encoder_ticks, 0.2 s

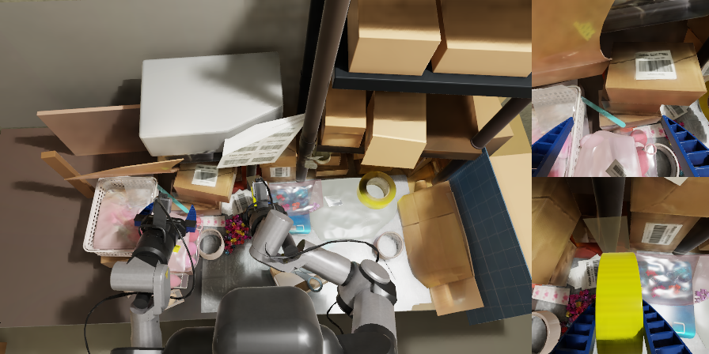R joints -45 -22 45 -105 168 -89 144, 462 -26 167, 60 7 -80, 12 -99 0, 41. L joints -3 10 6 -138 -167 -80 -85, 437 226 254, 81 -10 -58, -14 -99 -3, 102. Camera 47 -25 1369, 39 -2 -92, -4 -100 0
1532,1801,2560,858,3955,1039,3688,41,2010,2160,2114,473,152,1141,1080,102

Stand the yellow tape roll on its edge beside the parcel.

1477,1633,2574,704,3789,1031,3704,0,2010,2160,2114,473,152,1141,1080,102
